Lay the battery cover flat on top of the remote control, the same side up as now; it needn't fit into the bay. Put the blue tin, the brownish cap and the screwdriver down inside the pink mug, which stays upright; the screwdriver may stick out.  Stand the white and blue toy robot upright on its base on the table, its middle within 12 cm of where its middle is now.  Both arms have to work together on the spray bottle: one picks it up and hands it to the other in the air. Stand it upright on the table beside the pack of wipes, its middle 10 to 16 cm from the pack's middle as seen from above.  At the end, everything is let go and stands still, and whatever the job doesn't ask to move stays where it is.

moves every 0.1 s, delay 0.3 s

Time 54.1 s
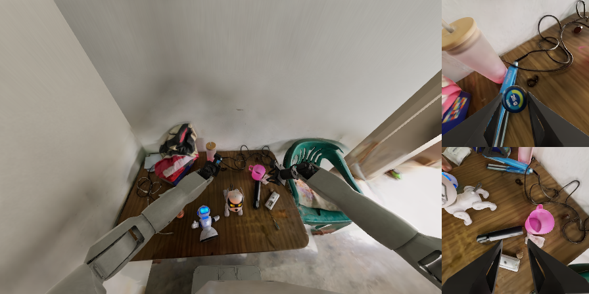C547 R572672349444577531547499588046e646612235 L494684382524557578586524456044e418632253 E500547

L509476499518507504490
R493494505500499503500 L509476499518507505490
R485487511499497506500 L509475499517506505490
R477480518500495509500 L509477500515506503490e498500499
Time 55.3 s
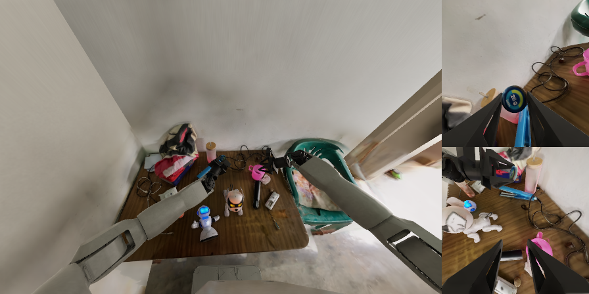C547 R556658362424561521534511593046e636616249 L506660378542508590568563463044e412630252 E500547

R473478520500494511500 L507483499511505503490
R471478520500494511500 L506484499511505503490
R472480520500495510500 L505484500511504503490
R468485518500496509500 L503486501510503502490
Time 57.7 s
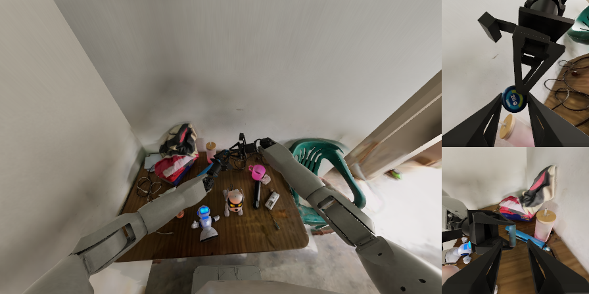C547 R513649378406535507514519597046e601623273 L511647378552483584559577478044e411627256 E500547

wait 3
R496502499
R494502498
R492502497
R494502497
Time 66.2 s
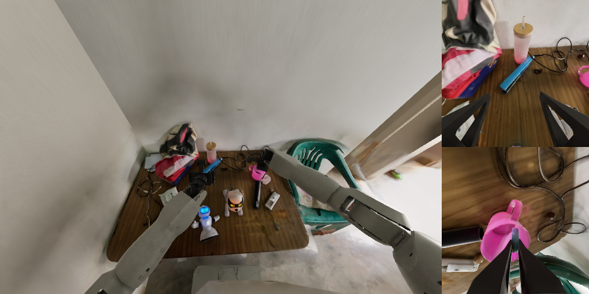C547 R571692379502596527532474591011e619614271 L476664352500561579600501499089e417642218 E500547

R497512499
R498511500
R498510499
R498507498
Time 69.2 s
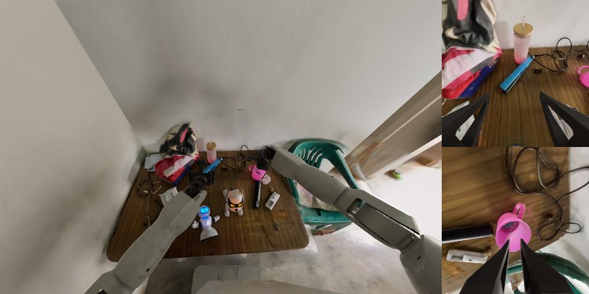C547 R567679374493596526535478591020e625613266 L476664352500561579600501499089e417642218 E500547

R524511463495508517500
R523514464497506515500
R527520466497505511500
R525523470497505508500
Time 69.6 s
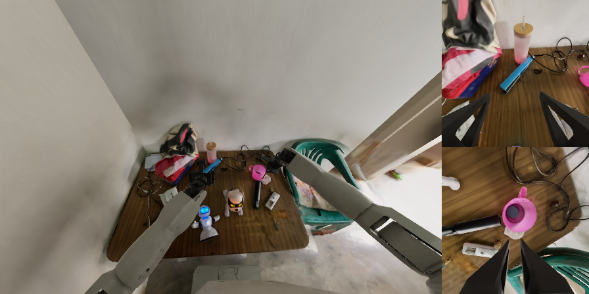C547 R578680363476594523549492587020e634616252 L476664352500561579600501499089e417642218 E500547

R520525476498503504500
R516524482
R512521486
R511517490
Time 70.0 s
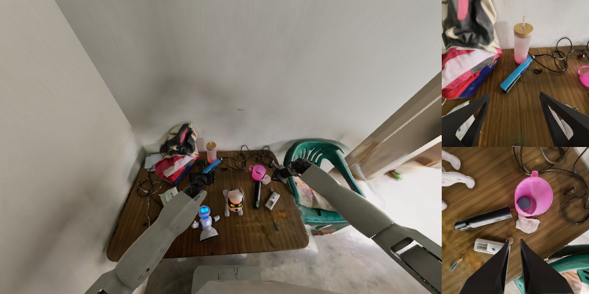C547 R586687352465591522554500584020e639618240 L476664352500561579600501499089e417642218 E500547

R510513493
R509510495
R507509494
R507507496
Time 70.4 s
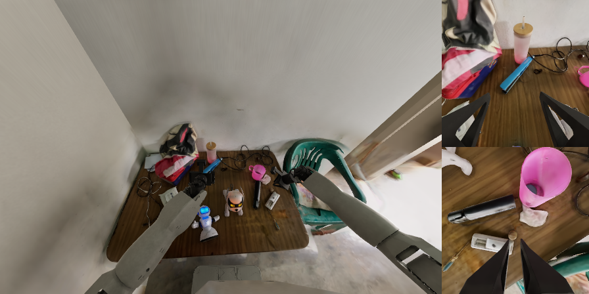C547 R589694348465591522553500585020e640619236 L476664352500561579600501499089e417642218 E500547

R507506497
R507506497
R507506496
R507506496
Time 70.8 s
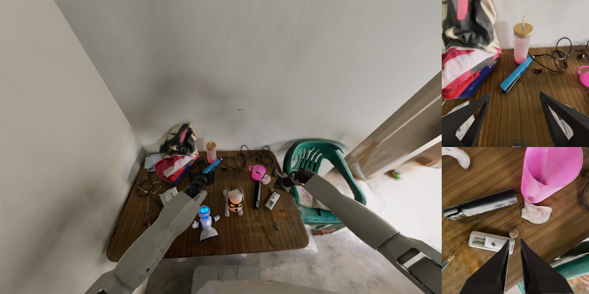C547 R590697346464591522553500585020e640619234 L476664352500561579600501499089e417642218 E500547

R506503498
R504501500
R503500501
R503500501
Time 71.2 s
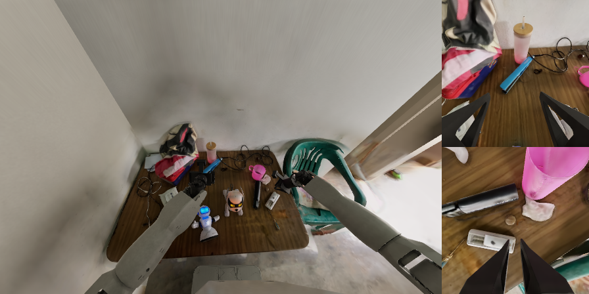C547 R591699345464591522553501585020e640619233 L476664352500561579600501499089e417642218 E500547

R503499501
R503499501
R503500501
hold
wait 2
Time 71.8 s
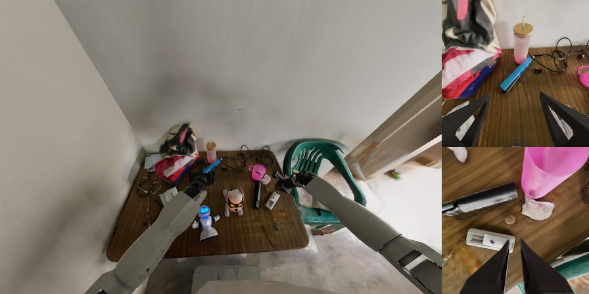C547 R592699345465591522553500585020e641619233 L476664352500561579600501499089e417642218 E500547

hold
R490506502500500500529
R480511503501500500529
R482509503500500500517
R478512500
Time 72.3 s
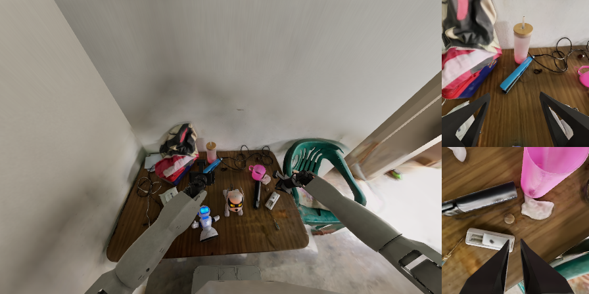C547 R592699345465591522554500584031e640620234 L476664352500561579600501499089e417642218 E500547

R484512503
R487511506
R489509505
R490509502
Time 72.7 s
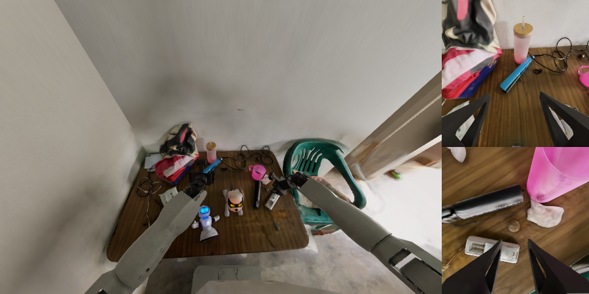C547 R586704346465591522554501584047e636623235 L476664352500561579600501499089e417642218 E500547

R492508502
R494507502
R495507503
R494507503
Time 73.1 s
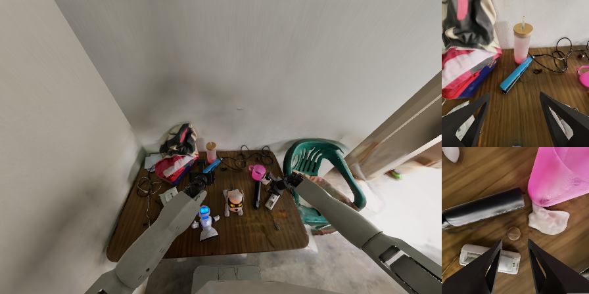C547 R583708347465591522554501584047e633625236 L476664352500561579600501499089e417642218 E500547

R494507503
R495504501
R496502501
R498500501
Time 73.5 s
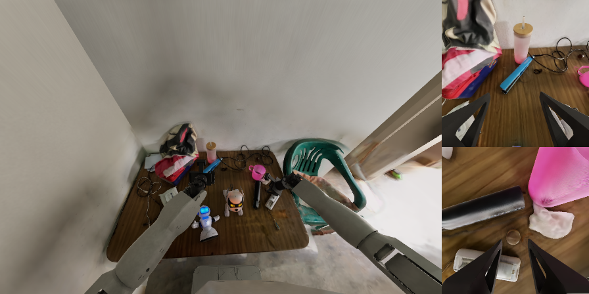C547 R583710348465591522554501584047e632626237 L476664352500561579600501499089e417642218 E500547

hold
R498500500
R498500500
R498500500
R498500500
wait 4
R497501501
R494501502
R493500502
R496500501
hold
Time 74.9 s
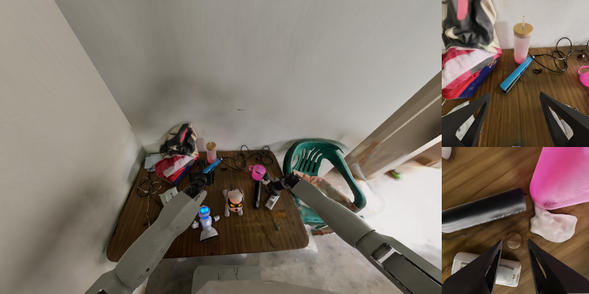C547 R581711348465591522554500584047e630626238 L476664352500561579600501499089e417642218 E500547

hold
R502500500
hold
hold
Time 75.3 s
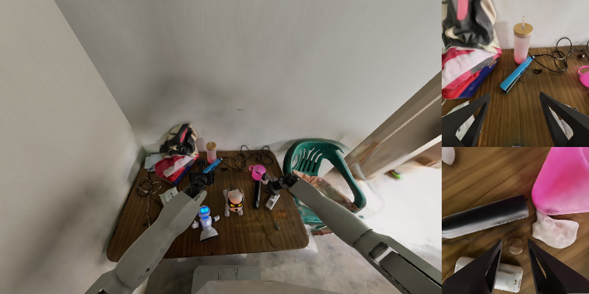C547 R579711348464591522554501584047e630627238 L476664352500561579600501499089e417642218 E500547

R500500500501500500467
R500500500501500500467
R500501500500500500480
R500500500500500500491
R500500500500500500491
R500501499500500500491
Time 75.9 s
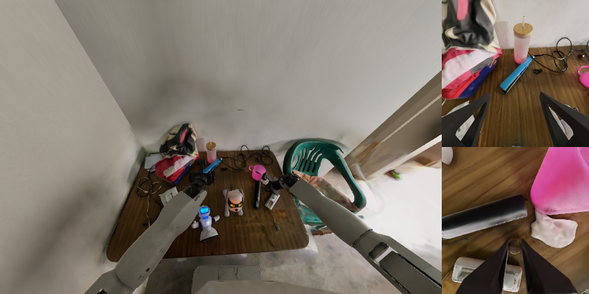C547 R580711349465591523554500584024e630627238 L476664352500561579600501499089e417642218 E500547

R500489501
R499477502
R498459504
R502448507
R502441510
R501441513500499499490
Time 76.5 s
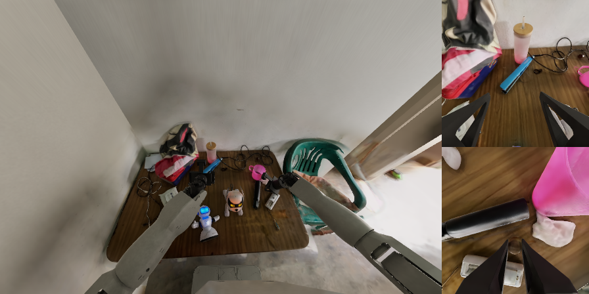C547 R578705348465591521554501584024e632625238 L476664352500561579600501499089e417642218 E500547

R495458521496495495490
R492472532494492492490
R492484530494493492490e487486546
R486488535492492491490e477484556
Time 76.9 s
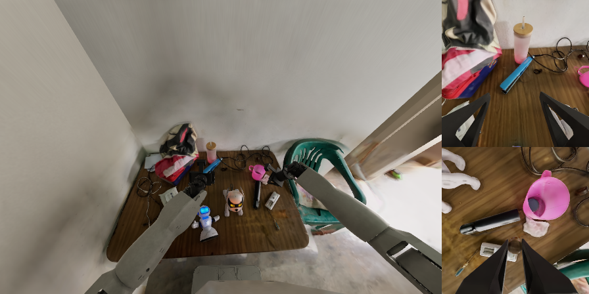C547 R578684352466592519552502586024e636619243 L476664352500561579600501499089e417642218 E500547

R486491540492491490490e471482561
R489492537493493492490e473484552
R489493535493493492490e470484550
R489493532494493493490e471485544
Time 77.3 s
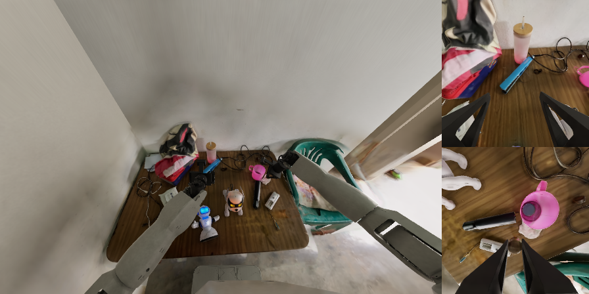C547 R576683359474596507544505590024e632614257 L476664352500561579600501499089e417642218 E500547

R489493529496494495490e473488536
R490493523498496497490
R494496514498497497490
R496499509498497498490
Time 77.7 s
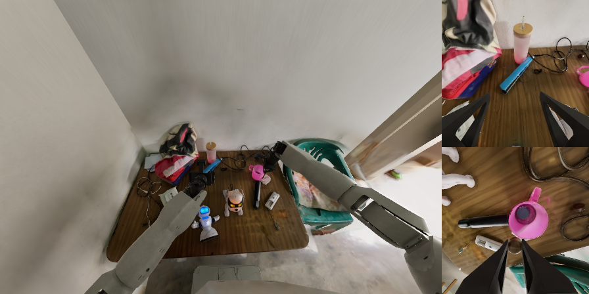C547 R573682369483598496537510592024e623609272 L476664352500561579600501499089e417642218 E500547

R498501508498498498490
R498500508498498498490
R497500508498498498490
R493497510498497498490
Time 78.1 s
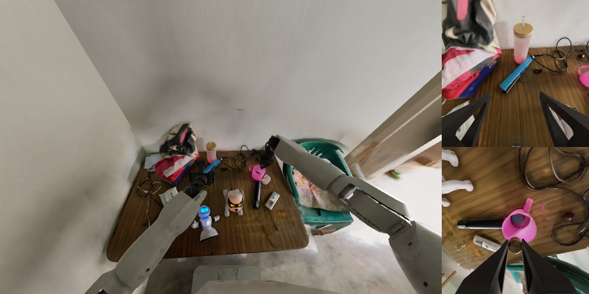C547 R571682373486599493534512593024e617607279 L476664352500561579600501499089e417642218 E500547

R494498507
R495498504
hold
hold
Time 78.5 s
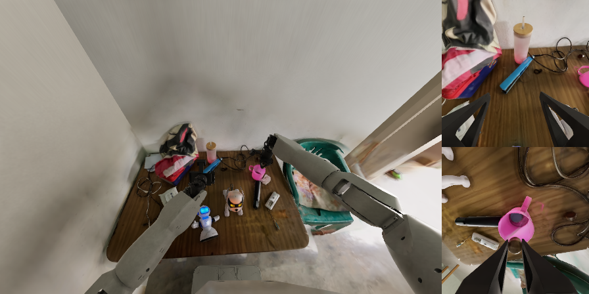C547 R570682376489599489532514594024e614606282 L476664352500561579600501499089e417642218 E500547

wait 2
R503509498
R504518496
R502526495
R499529493
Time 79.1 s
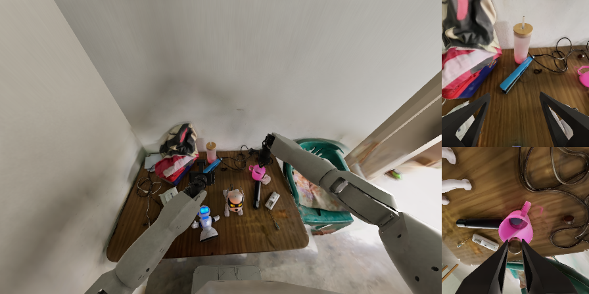C547 R569682376489599489531514594024e612606283 L476664352500561579600501499089e417642218 E500547

R495520494
R492515496
R494514498
R494514500
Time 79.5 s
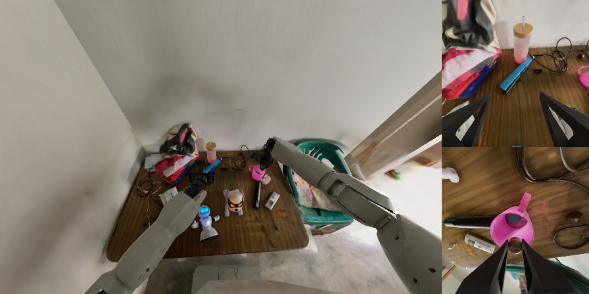C547 R573691375491599489532513594024e611608282 L476664352500561579600501499089e417642218 E500547

R496512499
R496510498
R496509498
R496509499
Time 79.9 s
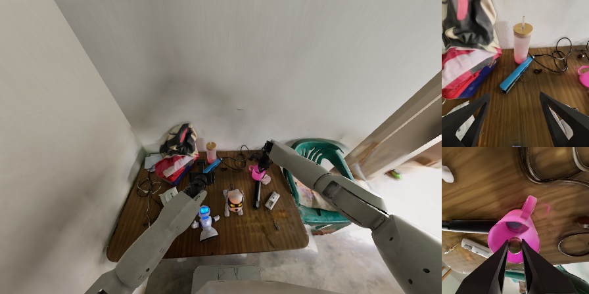C547 R571695375491599490531513594024e608610282 L476664352500561579600501499089e417642218 E500547

R496509499
R495509498
R496507498
R497504499
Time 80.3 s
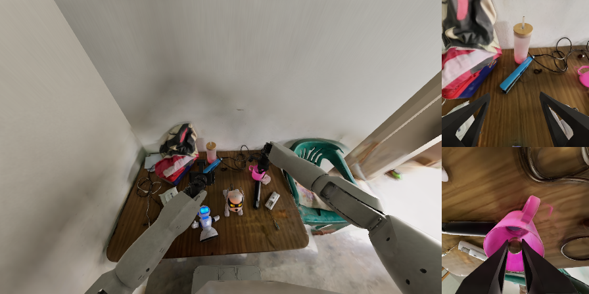C547 R571698374491599490532513594024e607611281 L476664352500561579600501499089e417642218 E500547

R498502500
R498501500
R498501500
hold
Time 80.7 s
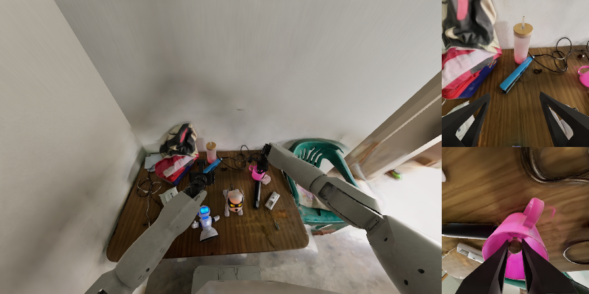C547 R570699374491599489531513594024e606612281 L476664352500561579600501499089e417642218 E500547

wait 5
R500500500500501500514
R500500500500501500507
hold
hold
hold
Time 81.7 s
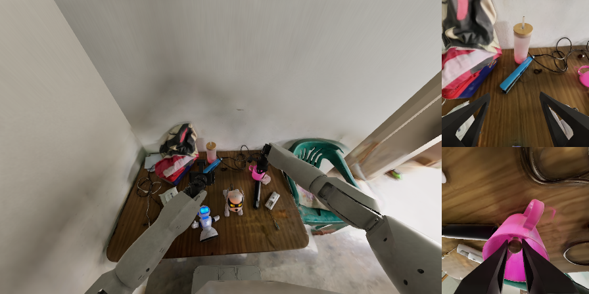C547 R570700374490599490532513594032e606612281 L476664352500561579600501499089e417642218 E500547

hold
R501488501
R502476502
R503462505
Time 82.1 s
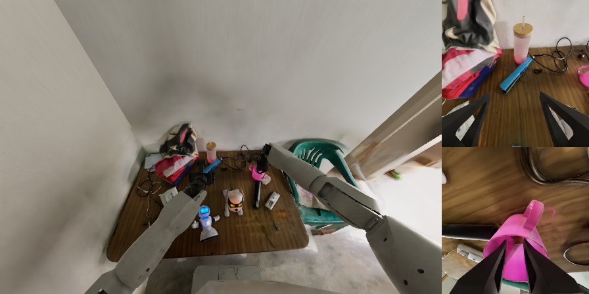C547 R570700374490599490532513594031e606612281 L476664352500561579600501499089e417642218 E500547

R509455509
R510462501505504503500
R507474490508508506500
R508493474509511509500
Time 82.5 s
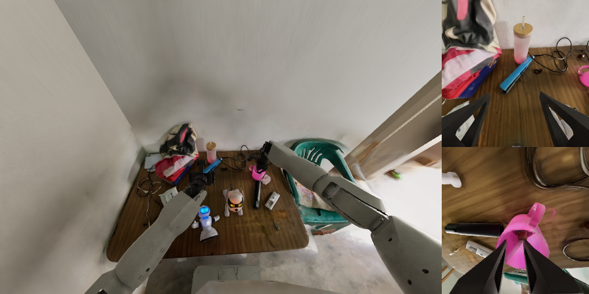C547 R569690373489599488532515594031e611610280 L476664352500561579600501499089e417642218 E500547

R509511460508511509500
R507516456509513510500e530534433
R505512454511515511500e525537426
R504510452512517511500e521538419
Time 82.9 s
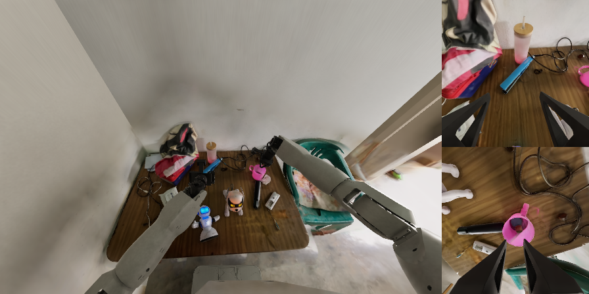C547 R570680371479598504542505590031e622611270 L476664352500561579600501499089e417642218 E500547

R504511445512519511500e518539410
R506511447511518510500e514535415
R509515440509520509500e511535408
R513519434508522507500e507535401
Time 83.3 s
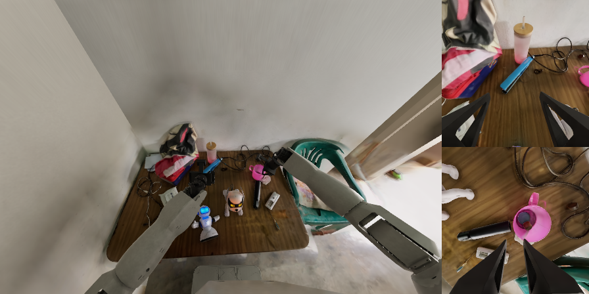C547 R571683363472595515552501586031e628619255 L476664352500561579600501499089e417642218 E500547

R514519430508524507500e503534396
R514520426508525506500e497533392
R515523422507526506500e491532386
R514520431506523504500e492526402
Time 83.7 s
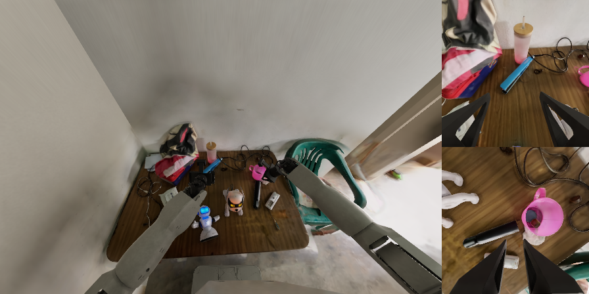C547 R571686354469592525561499579031e629626240 L476664352500561579600501499089e417642218 E500547

R514521427505524504500e487524398
R512518435504520504500e488519411
R513520432504521504500e483518407
R514521430503523503500e478516404
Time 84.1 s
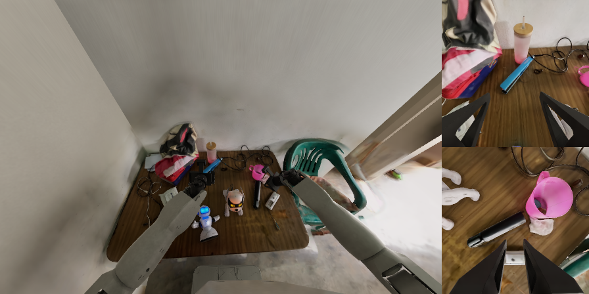C547 R573689343470589534571498570031e629631224 L476664352500561579600501499089e417642218 E500547

R513523427503523504500e472514401
R510520436502520503500e476509416
R510521436503520503500e473507416
R510520439503519503500e472503420
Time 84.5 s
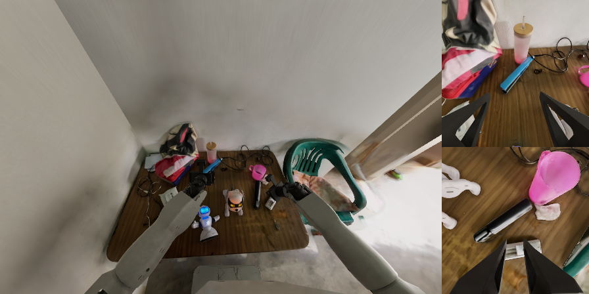C547 R575693332473587541581497559031e625635207 L476664352500561579600501499089e417642218 E500547

R508518444502517503500e473501428
R505516451502515503500e476499439
R502513461501511503500e482497453
R500510471500507502500e488497468
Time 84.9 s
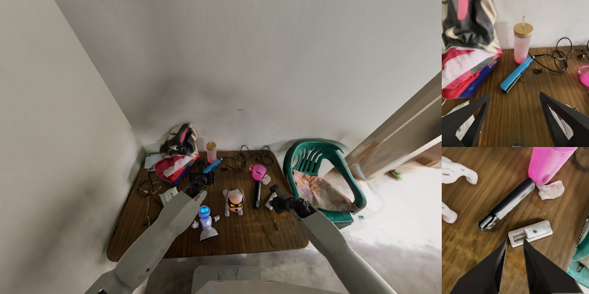C547 R578697318479585548589497545031e619637189 L476664352500561579600501499089e417642218 E500547

R499505483501504502500
R500500494502503501500
R501499497502503501500
R500501494
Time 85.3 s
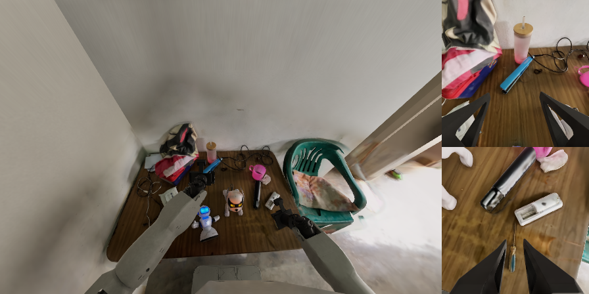C547 R578702305482585550594499535031e614636175 L476664352500561579600501499089e417642218 E500547

R499501493501502501500e503496493
R500503492501503501500e504495493
R500501497
hold
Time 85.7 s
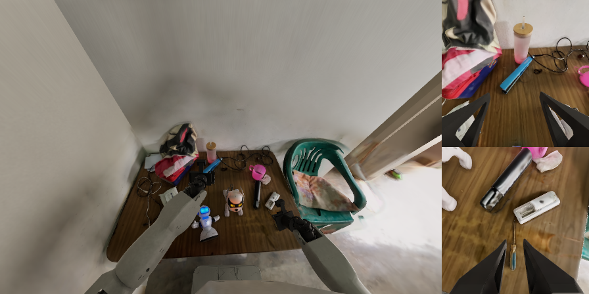C547 R579702303484583553595499530031e613636171 L476664352500561579600501499089e417642218 E500547

R499499501
R499498502
R499499501
R500499501
